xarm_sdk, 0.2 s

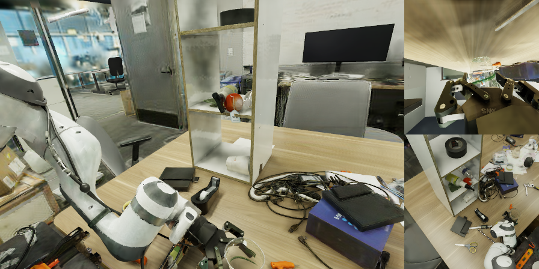R 412 -217 45, 2 -89 -45, 100 -1 7, 80. Camera 118 -332 563, 74 54 -41, 56 -83 -7
arm.set_servo_cartesian([411.6, -217.2, 44.9, 170.9, 62.7, 81.2])
arm.set_gripper_position(850)

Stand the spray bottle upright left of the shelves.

arm.set_servo_cartesian([412.1, -217.4, 46.4, 171.1, 63.2, 81.8])
